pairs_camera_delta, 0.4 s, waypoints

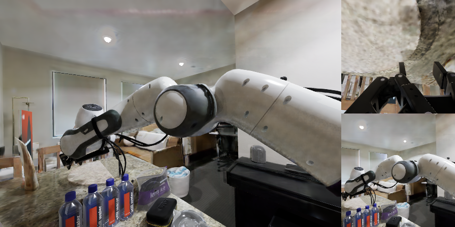R -463 248 655, -47 80 38, -55 7 -83, 45. Camera 327, -2 -100 0

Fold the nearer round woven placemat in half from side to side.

position x=+58 y=-75 z=-31 rotation rx=-8.1 ry=+2.3 rz=-6.9
